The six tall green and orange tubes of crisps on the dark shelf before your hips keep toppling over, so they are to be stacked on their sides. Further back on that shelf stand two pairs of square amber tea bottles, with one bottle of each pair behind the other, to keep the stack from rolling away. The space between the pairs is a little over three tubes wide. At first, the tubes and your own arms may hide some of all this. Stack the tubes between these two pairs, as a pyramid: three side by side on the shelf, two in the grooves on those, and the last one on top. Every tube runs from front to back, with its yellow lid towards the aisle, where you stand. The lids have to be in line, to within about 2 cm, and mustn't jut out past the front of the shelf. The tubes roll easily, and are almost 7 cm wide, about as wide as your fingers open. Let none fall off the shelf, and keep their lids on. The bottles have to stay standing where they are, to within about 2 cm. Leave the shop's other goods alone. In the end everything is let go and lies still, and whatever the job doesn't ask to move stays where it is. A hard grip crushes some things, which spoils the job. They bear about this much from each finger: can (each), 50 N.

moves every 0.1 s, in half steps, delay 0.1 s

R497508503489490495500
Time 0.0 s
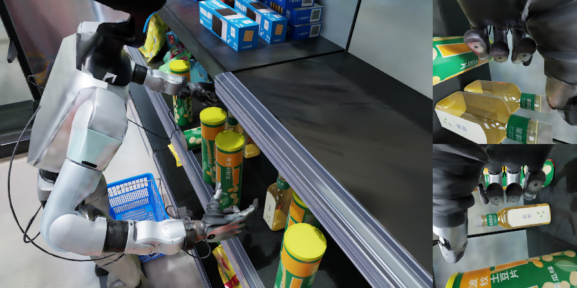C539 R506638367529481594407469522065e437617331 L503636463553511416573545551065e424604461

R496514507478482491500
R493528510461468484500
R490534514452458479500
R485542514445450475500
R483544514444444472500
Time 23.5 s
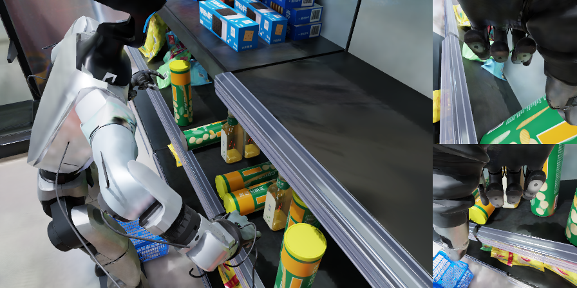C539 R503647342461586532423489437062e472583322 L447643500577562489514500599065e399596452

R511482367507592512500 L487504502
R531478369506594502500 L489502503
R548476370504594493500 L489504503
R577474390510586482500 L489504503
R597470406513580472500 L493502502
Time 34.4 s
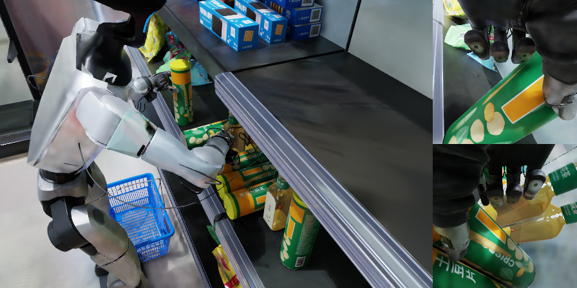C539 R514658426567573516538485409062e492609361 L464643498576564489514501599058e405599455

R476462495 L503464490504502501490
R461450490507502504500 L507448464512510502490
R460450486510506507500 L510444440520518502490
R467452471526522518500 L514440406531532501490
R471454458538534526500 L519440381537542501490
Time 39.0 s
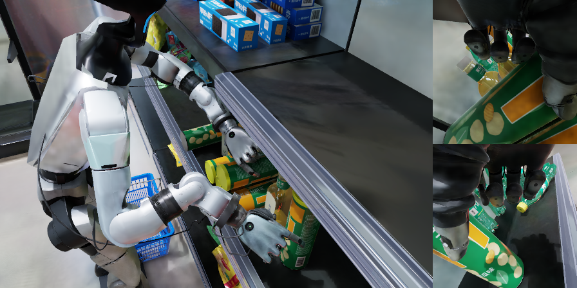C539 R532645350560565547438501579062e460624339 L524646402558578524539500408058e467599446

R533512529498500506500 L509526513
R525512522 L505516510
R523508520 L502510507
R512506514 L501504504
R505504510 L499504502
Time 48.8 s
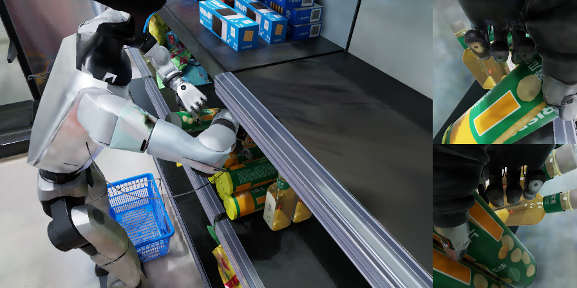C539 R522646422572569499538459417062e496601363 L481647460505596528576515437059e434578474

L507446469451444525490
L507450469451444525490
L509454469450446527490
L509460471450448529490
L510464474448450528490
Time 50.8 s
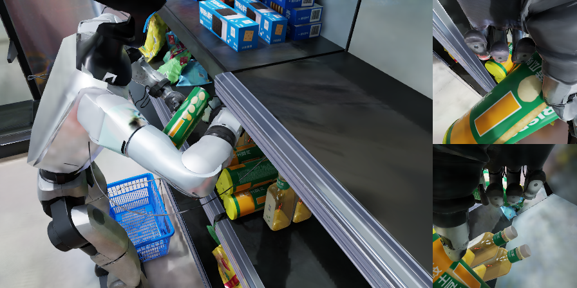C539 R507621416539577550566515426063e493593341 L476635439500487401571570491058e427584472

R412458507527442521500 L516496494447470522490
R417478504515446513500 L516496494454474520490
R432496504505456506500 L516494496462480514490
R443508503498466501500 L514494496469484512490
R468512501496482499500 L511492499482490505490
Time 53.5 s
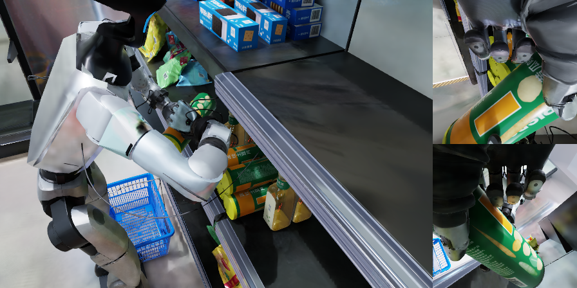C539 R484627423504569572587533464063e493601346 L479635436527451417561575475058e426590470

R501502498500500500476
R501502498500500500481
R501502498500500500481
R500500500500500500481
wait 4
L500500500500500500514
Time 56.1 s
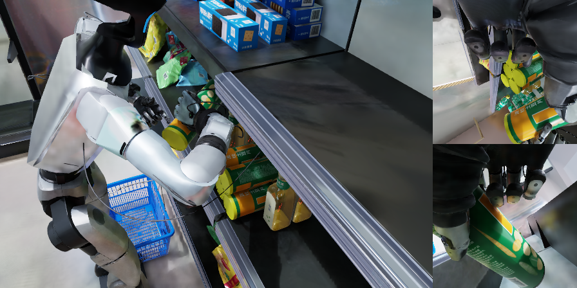C539 R492616419522560577584528454061e491597340 L455635445526451417562574476062e413586468

R625506460482570499490 L493502502e484502491
R620536463472568508490 L492506500
R604556469469558514490 L496506501
R588564470471550514490 L492508500
R565558480479534513490 L492506500
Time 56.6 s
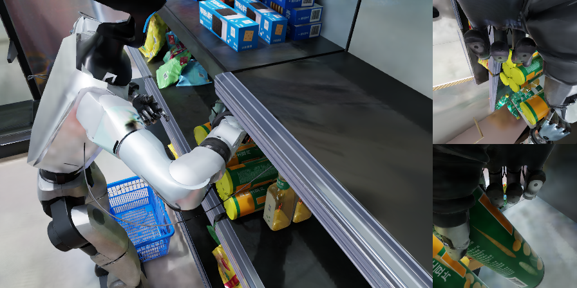C539 R515620410552570549553519417061e488593335 L455634445525451417563574476062e411585467

R550550486485526508490 L494506500
R530530490491514503490 L496504501
R517514493496508501490
R510502495
R507500496
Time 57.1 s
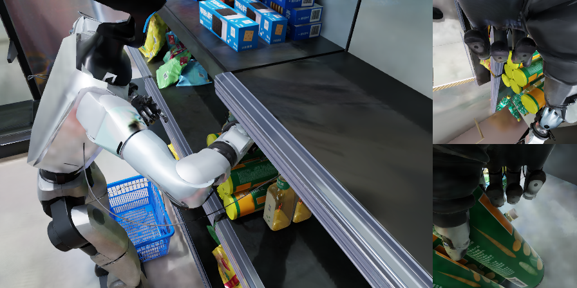C539 R521628408553577536540514410061e490595338 L454635446527452417561575476062e410585467

R505500497
R505500497
R504500499
R504498499
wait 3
R508512502
R515524505
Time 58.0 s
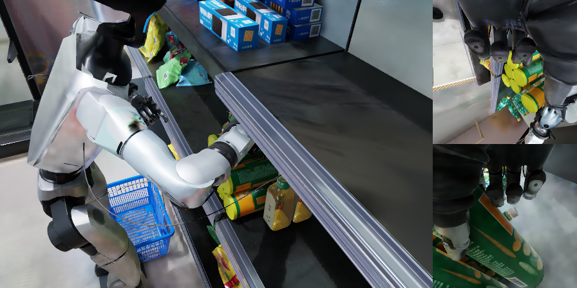C539 R522628408554577535539514409061e490596338 L454635446527452417562575476062e410585467

R517532505
R514534502498502499490
R510530501
R510524503
R504516501
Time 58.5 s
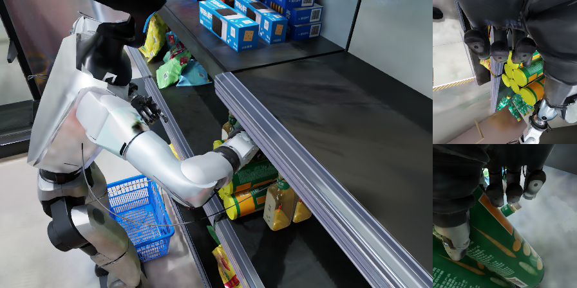C539 R525634409555576534538513409061e491598341 L454635446527452417562575476062e410585467

R500508500
R498504499500500500514
R498504499500500500506
R498504499
R496506499
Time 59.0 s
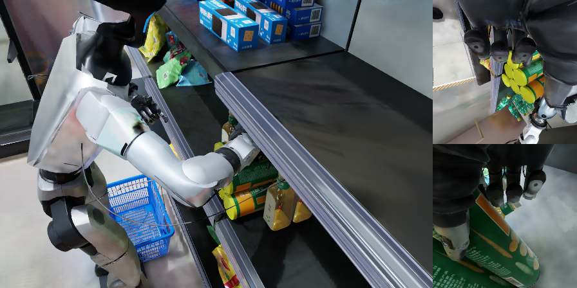C539 R526634409556575535538514409062e491599341 L454635446527452417562575476062e410585467

R495508496
R495508496
R496506499
hold
hold
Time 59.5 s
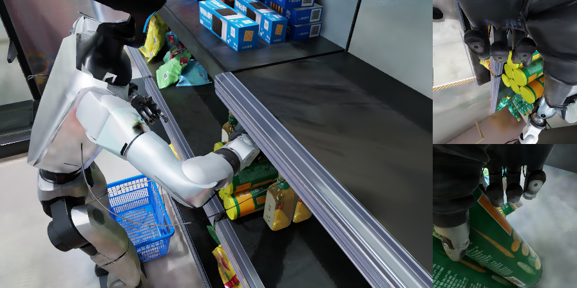C539 R526635409555576534538514409062e491599341 L454635446527452417562575476062e410585467

hold
R490484493
R481468486
R476452484
R477444487503500503500
R479440473510502509500
R481440459514504517500
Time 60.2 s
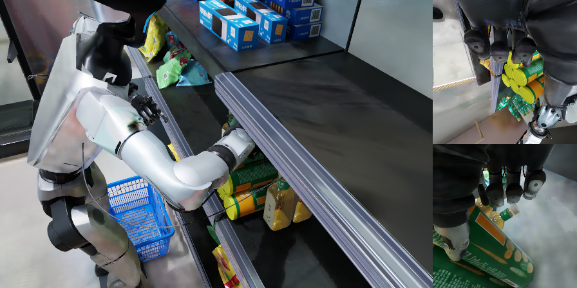C539 R522628405554577534538513409062e488595336 L454635446527452417562575476062e410585467

R495454434523508528500
R506470418528512538500
R517488415528516538500
R520496420527516535500
R517502436523514528500
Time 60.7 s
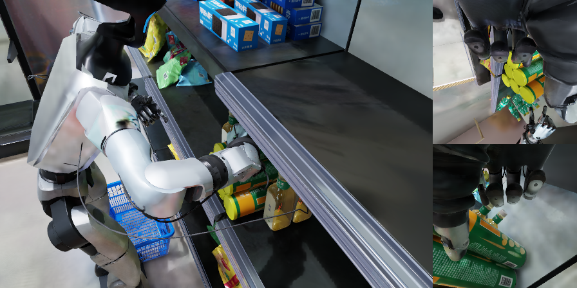C539 R522622388540581542526534410062e481588327 L454635446527452417562575476062e410585467

R515504444518512522500
R510502466510508514500
R507500483505506506500
R504500493
R503500497
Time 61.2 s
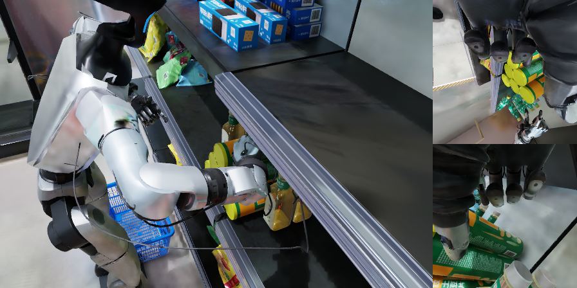C539 R524624380533581548517545412062e479587326 L454635446527452417562575476062e410585467

R504500495
R504500495
R503500497
hold
hold
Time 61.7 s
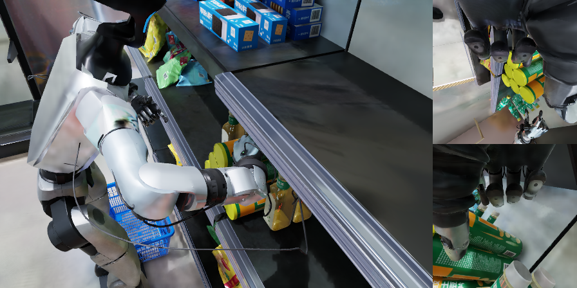C539 R524623380533581548516546413062e479587326 L454635446527452417562575476062e410585467

hold
hold
hold
hold
hold
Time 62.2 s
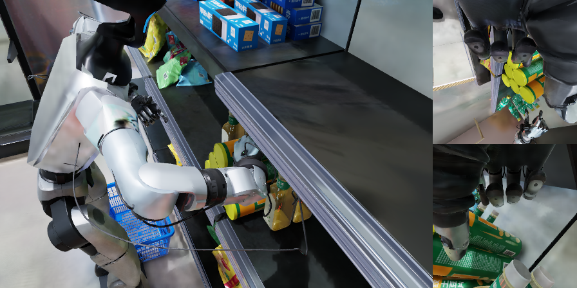C539 R524624380533581548515546412062e479587326 L454635446527452417562575476062e410585467

hold
hold
hold
hold
hold
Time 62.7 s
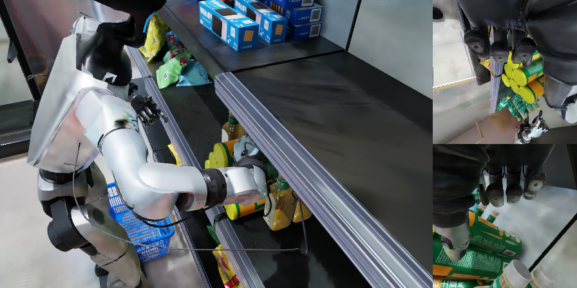C539 R524624380533581548515546412062e479587326 L454635446527452417562575476062e410585467

hold
hold
hold
hold
hold
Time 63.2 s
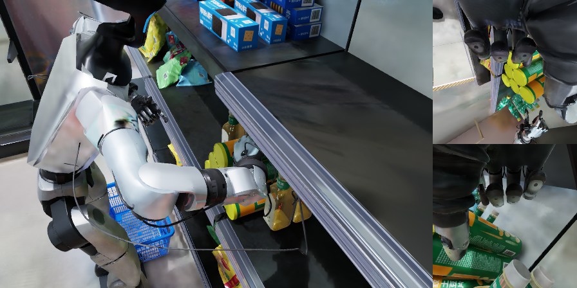C539 R524624380533581548515546412062e479587326 L454635446527452417562575476062e410585467

done
